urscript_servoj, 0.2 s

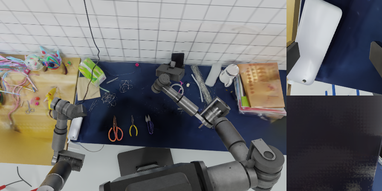R joints 145 -90 -136 -59 -23 92 59, 652 -322 64, 59 -63 -50, -57 -77 30, 79. L joints -114 -90 118 -113 -16 133 -37, 439 336 102, 0 0 -100, -1 -100 0, 61. Camera 121 20 1287, 29 -7 -95, -22 -98 0
servoj([2.5257, -1.5784, -2.3811, -1.0253, -0.4038, 1.6056, 1.0246]) # right
rq_move(2) # right
servoj([-1.9940, -1.5671, 2.0634, -1.9690, -0.2791, 2.3261, -0.6440]) # left
rq_move(61) # left

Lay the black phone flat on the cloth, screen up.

servoj([2.4746, -1.4966, -2.3569, -1.1770, -0.3402, 1.5582, 0.9794]) # right
rq_move(0) # right
rq_move(64) # left
